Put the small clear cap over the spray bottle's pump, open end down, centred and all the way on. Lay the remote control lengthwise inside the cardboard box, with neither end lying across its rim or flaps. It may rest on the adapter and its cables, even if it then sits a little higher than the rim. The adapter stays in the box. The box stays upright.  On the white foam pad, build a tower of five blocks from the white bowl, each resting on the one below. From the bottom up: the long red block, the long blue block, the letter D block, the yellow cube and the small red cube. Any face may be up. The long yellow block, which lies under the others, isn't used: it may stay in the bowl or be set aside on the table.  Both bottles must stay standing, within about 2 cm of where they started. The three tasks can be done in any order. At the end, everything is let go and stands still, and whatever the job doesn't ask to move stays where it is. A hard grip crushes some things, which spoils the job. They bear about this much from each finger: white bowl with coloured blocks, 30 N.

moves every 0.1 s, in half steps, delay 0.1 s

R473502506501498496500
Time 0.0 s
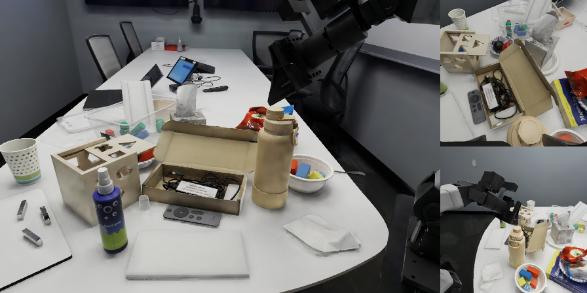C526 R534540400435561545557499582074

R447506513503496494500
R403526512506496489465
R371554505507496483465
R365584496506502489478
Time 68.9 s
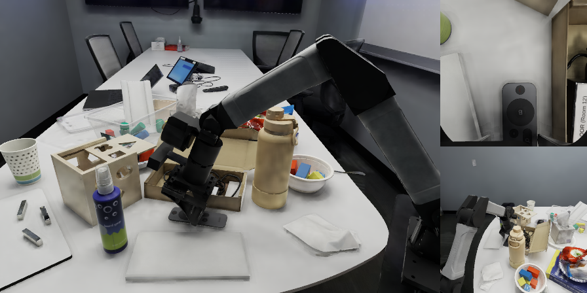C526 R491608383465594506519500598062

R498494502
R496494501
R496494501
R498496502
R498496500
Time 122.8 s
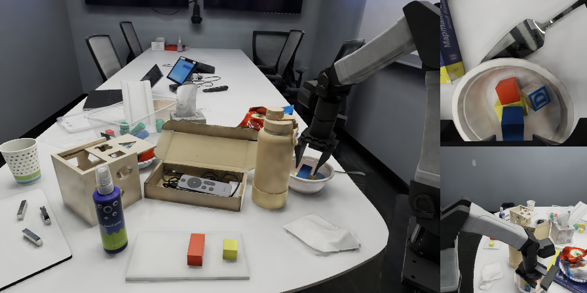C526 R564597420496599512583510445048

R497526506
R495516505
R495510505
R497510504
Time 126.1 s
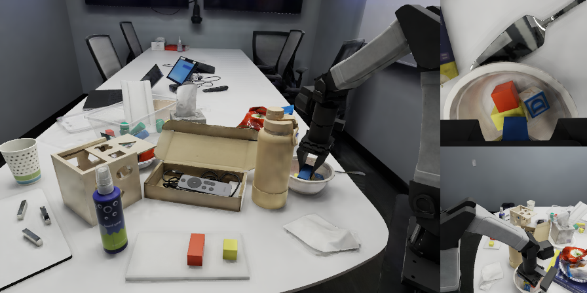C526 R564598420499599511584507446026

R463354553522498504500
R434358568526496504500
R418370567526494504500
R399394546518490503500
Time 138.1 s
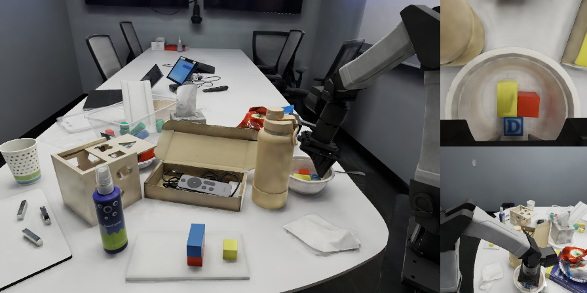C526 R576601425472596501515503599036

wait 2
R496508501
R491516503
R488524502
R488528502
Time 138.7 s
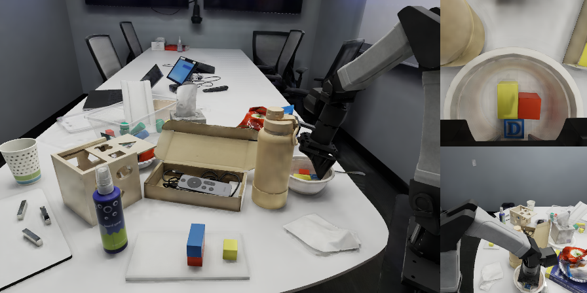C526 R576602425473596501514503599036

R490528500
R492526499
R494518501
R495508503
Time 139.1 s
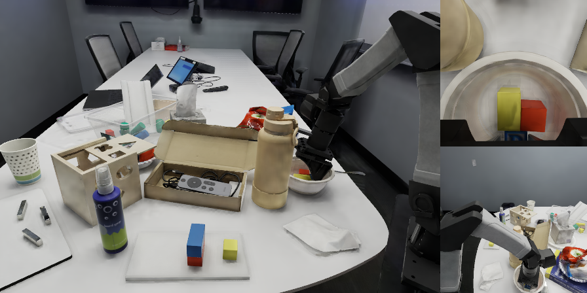C526 R574606424473596500514504599036

R497504504
hold
hold
hold
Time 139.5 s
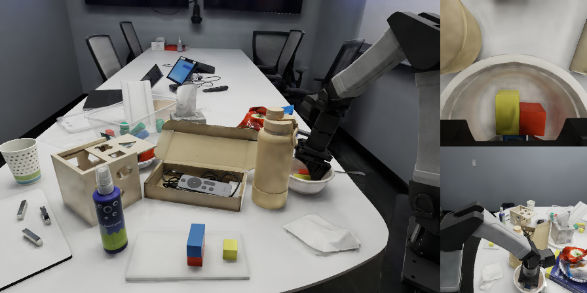C526 R574607425473596501514503599036

hold
hold
hold
hold
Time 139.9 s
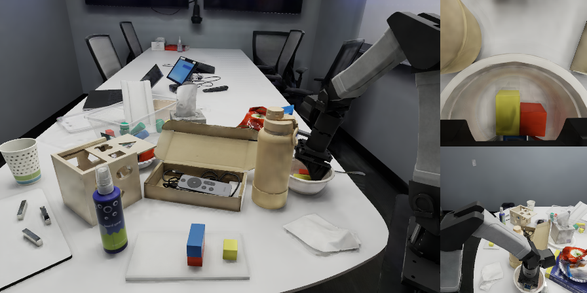C526 R574607425473596501515503599036

hold
R500498500500500500494
R500498500500500500494
R500498500500500500488
R500498500500500500488
R500498500500500500494
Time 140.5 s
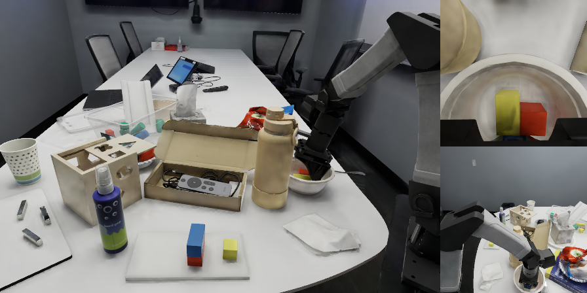C526 R574607425473596501515503599027

R500498500500500500490
R500498500500500500494
R500498500500500500494
R503480496500500500494
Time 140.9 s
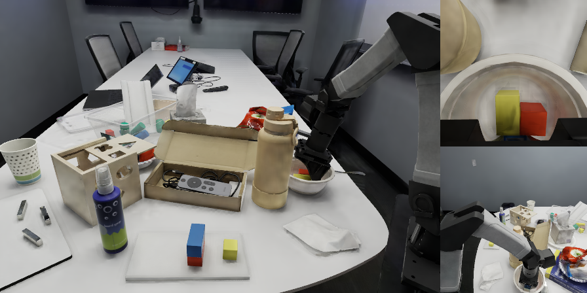C526 R574607425473596501515503599026

R507460493500500500504
R510426489
R511396494
R510362500
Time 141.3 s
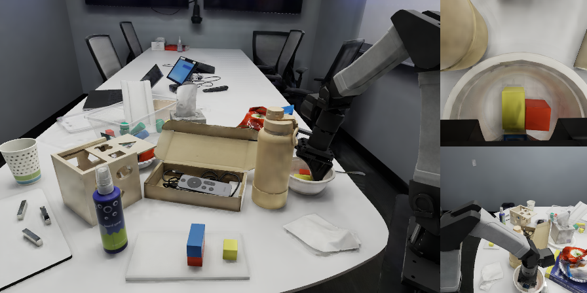C526 R575604422473596499515505599026

R512346498506500501500
R516336476507502495500
R522332455506504487500
R508350416503504482500
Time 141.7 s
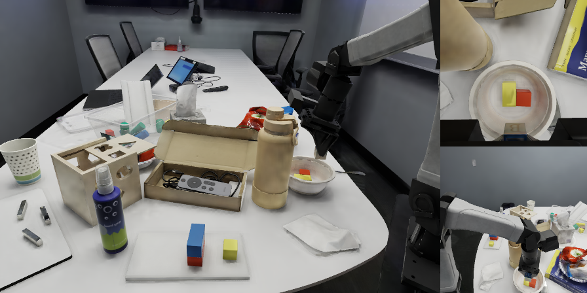C526 R574581424472596506515498599026

R489370385499504480500
R463408356491504482500
R451434346482506485500
R435454353478508488500
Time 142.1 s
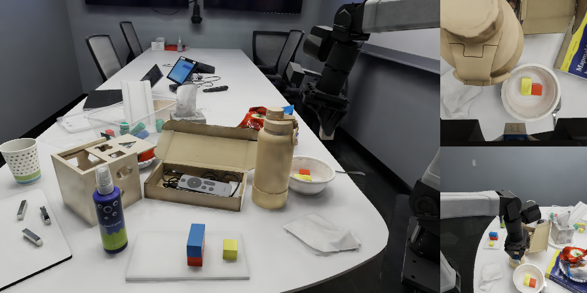C526 R568562408479597507511495599026

R422464361477508490500
R401474378481510493500
R387488390483510493500
R371508408487510494500
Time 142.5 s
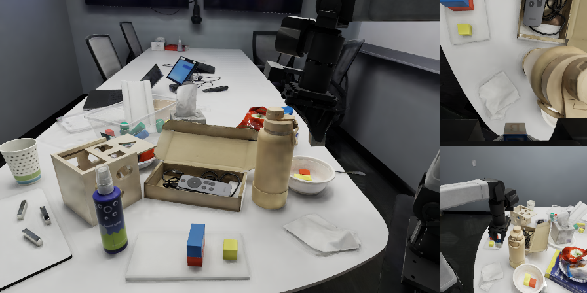C526 R553557387484599497506504600026

R364518418490510496500
R358528428496510501500
R351536435501510506500
R348548438504508511500
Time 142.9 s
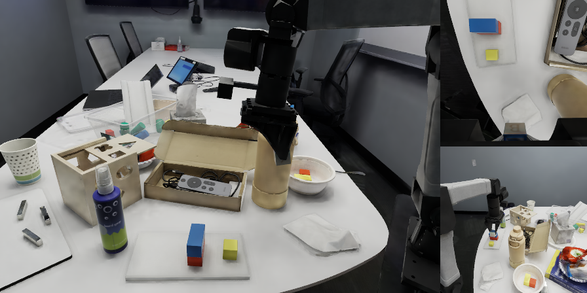C526 R531562372489599491504509599026

R347556442508508513500
R351568443510508516500
R353574445511508518500
R370574454511508520500
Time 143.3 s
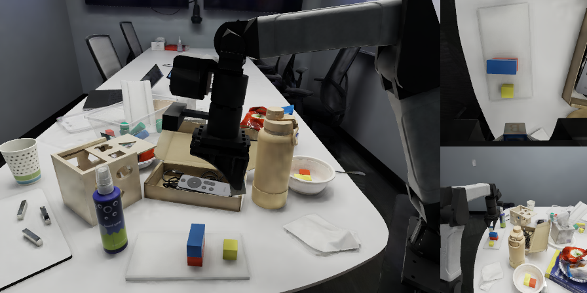C526 R509573361487599494503506600026

R385570461511508520500
R416554478509508518500
R437540489507506517500
R458518499504506515500
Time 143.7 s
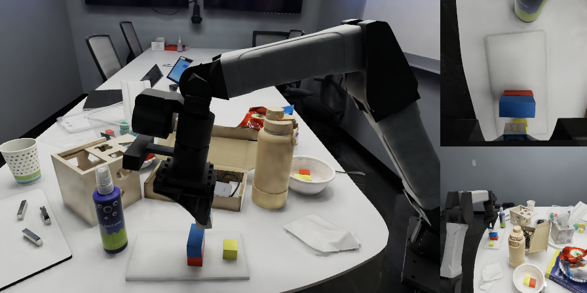C526 R496585354483598499504502600026

R471506503502504511500
R483506503501502504500
R489506502
R491506503
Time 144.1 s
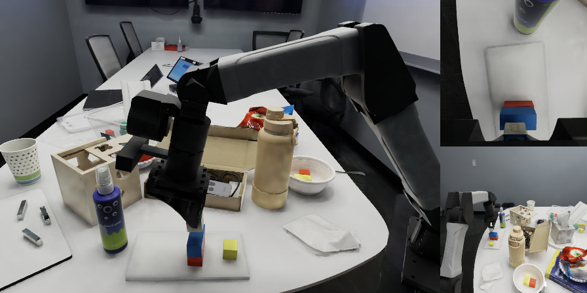C526 R492586354478598500505501600026

R491504503
R491500503
R492498501
R492496501
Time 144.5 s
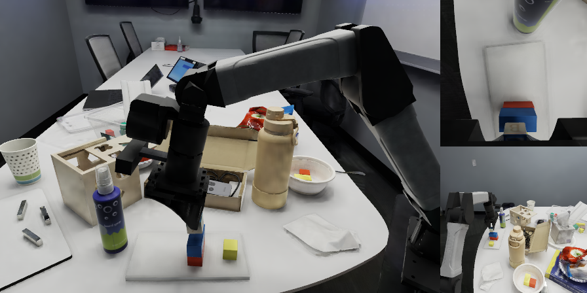C526 R492587354479598500505501600026

R496498501
hold
hold
hold
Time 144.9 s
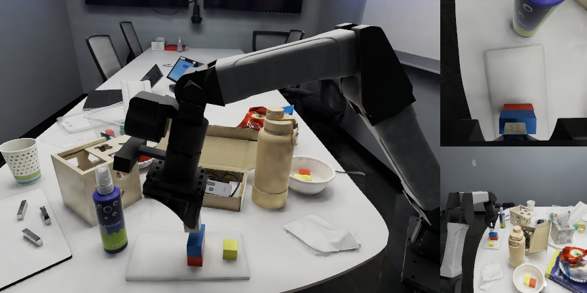C526 R491587354477597500505501600026

hold
R504506503500500502500
R507512505501502504500
R511518506501500506500
R513512506501500508500
R505492507500500512500
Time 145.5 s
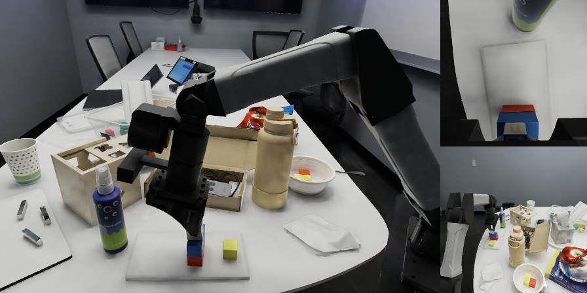C526 R492592354478598501506501600026

R501488506500500510500
R501490504501500508500
R502490502499500506500
R503492505
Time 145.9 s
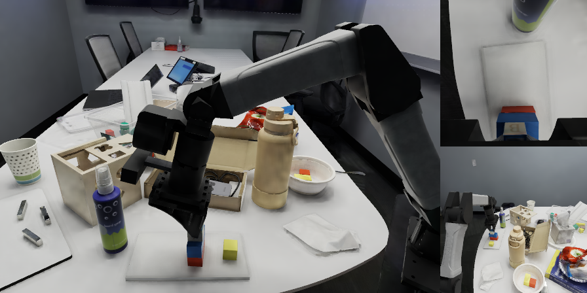C526 R493592354475597501506501600026

R503492505
R504494503
R504494503
R504494503
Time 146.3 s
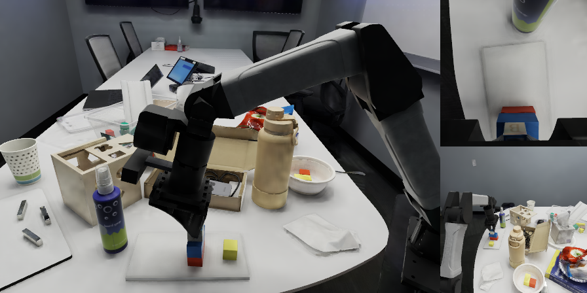C526 R492593354475597501506501600026

R504494503
R504494503
R504494501
R504494503
R504494503
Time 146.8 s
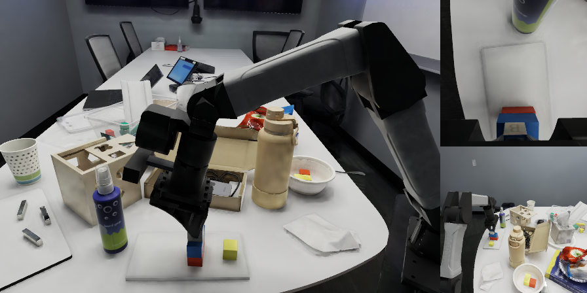C526 R493593354473596501506501600026

R504494503
R502494500
R502496500
R502494500
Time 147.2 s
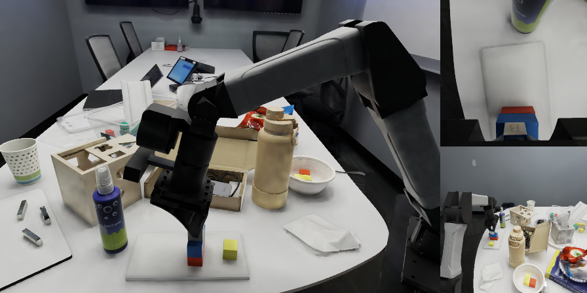C526 R493592354473596501506501600026

R502494500
R502496500
R502496500
hold
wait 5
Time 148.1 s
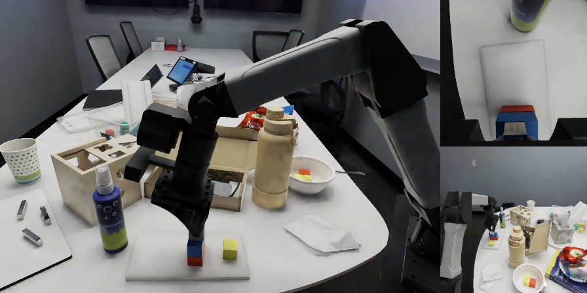C526 R493592354474596501506501600026

hold
hold
R496498499502500502521
R498498500502500502521
R498498500500500502515
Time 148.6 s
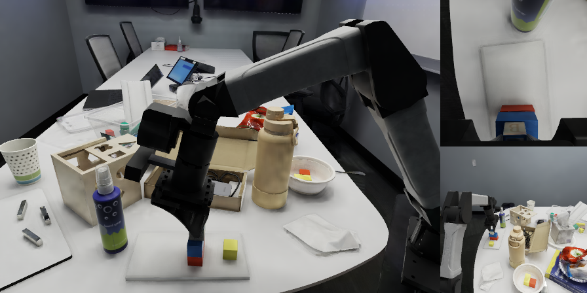C526 R493592354474596501506501600040

hold
R498504498
R498506498
R498506498
R504484499
R509462497
R528442501
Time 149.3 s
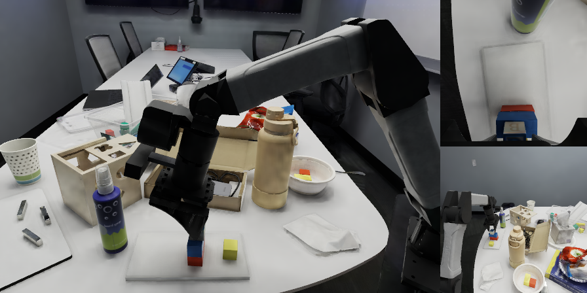C526 R493591354473596501506501600046

R544426501499498504500
R580448505500494512500
R618486508501492516500
R608542510505498521500
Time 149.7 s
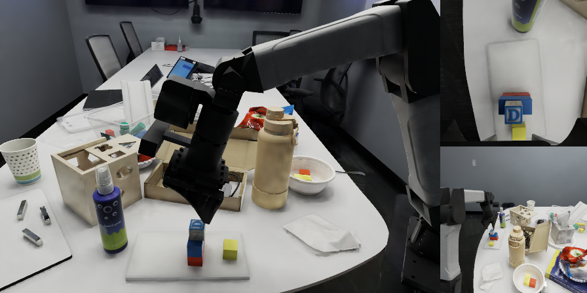C526 R502582355468595501504501600046

R561572508507502532500
R499562506504508537500
R469540505500514538500
R450506506501512533500
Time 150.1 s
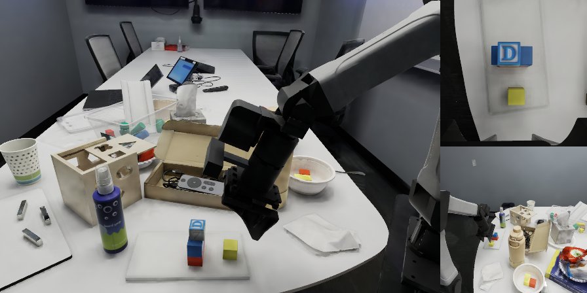C526 R521592355463593501504500600046

R452490506500512526500
R464488506501508516500
R481496505501508508500
R491500505501506504500
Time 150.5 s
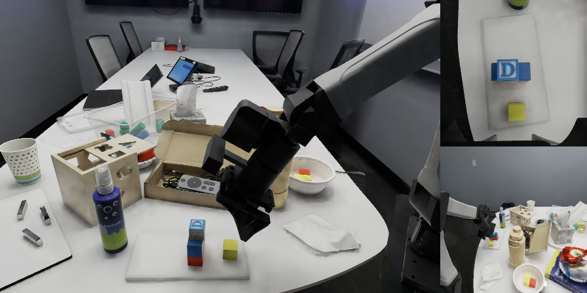C526 R515592355452588502507501600046

R495502505500506502500
R497502504
R500504502
R502504502
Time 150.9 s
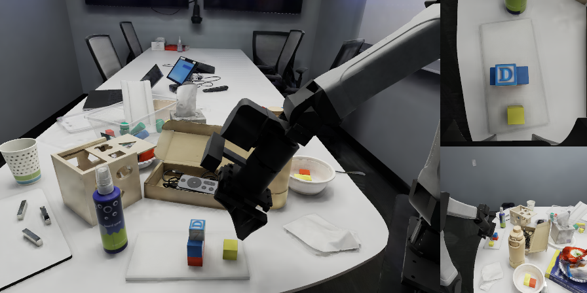C526 R514592355451587503509501600046

R502504502
R502504500
R502504500
R502504500
R502504500
R502504498
R502504498
R498516500500496498500
R496528501500494498500
R496536501500492498500
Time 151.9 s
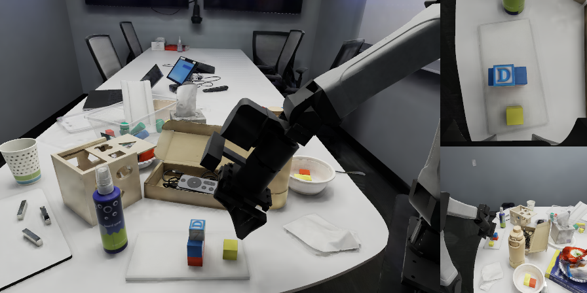C526 R514592356451587504510501600046

R498542502500490498500
R496534501500490500500
R490526498500492502500
R482528497500492502500
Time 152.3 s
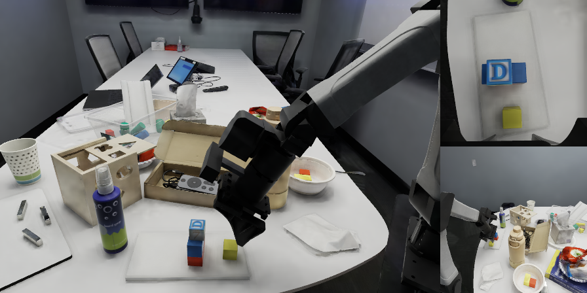C526 R514598357452588504509500600046

R476534496500492502500
R476542496498494502500
R476544496498494502500
R478536496499494504500
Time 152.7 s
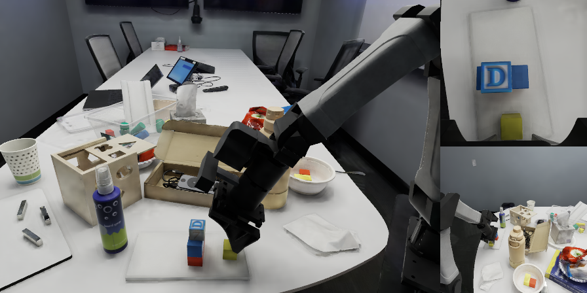C526 R512603357453588504508500600046

R483530495499494504500
R488520496499494504500
R493512495500494502500
R495508495
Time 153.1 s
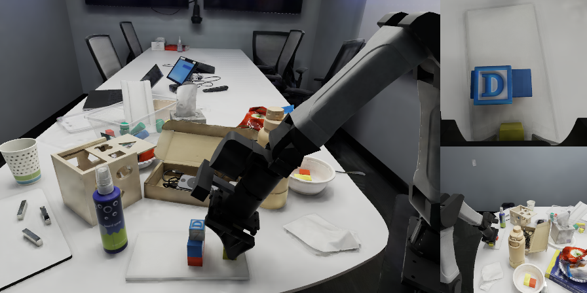C526 R510607357451587504508500600046

R497506495
R499506496
R499506496
R499506496
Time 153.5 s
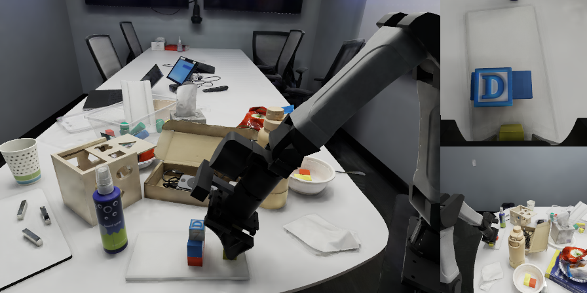C526 R510607357451587504507500600046

R499504496
R499500496
R496498497
R496498497
